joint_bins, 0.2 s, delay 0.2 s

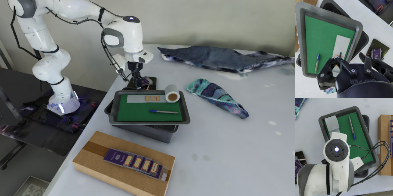R joints 7 -8 -5 -126 1 121 -34, 514 19 176, 2 2 -100, -56 83 1, 70. Camera 805 -671 714, -25 73 -64, 95 32 0

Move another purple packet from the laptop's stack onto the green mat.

132 128 132 127 128 128 130 201
